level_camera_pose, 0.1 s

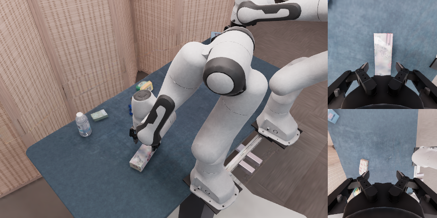R 363 774 1159, -3 100 0, 61 1 -79, 85. L -80 1009 708, -1 100 0, 88 1 -47, 85. Camera 1078, 1 73 68, 100 -1 0
R591694540497600500561501421085 L480752427499600500588501453085

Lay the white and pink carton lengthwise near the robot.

L481760427500600500588500452085
